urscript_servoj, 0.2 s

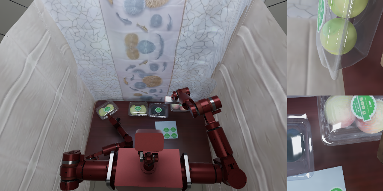R joints 27 110 82 61 4 31 20, 564 -201 194, 35 -12 -93, -10 -99 9, 73. L joints 59 90 -18 -70 47 101 -24, 469 321 84, 74 61 -27, -10 -30 -95, 74. Camera -130 0 1373, 54 3 -84, 3 -100 -2
servoj([0.4657, 1.9252, 1.4229, 1.0707, 0.0739, 0.5418, 0.3486]) # right
rq_move(2) # right
servoj([1.0314, 1.5710, -0.3196, -1.2304, 0.8227, 1.7676, -0.4141]) # left
rq_move(0) # left

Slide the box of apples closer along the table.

servoj([0.4637, 1.9246, 1.4226, 1.0763, 0.0729, 0.5395, 0.3478]) # right
rq_move(1) # right
servoj([1.0396, 1.5521, -0.2315, -1.1733, 0.8458, 1.7354, -0.3625]) # left
